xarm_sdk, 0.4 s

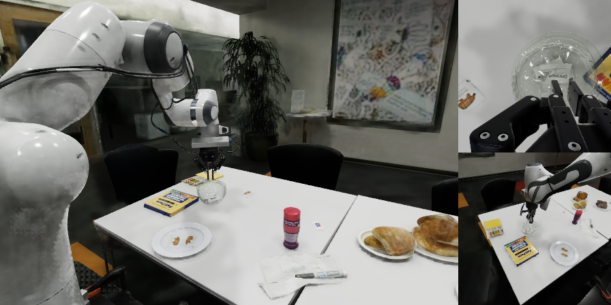R 684 194 118, -2 -2 -100, -58 82 0, 15. Camera -108 -440 509, 79 54 -28, 56 -83 -3
arm.set_servo_cartesian([683.6, 194.2, 118.2, -180.0, -1.6, -144.8])
arm.set_gripper_position(150)

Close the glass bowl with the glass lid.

arm.set_servo_cartesian([695.2, 204.7, 116.9, -180.1, -0.3, -146.4])
arm.set_gripper_position(0)
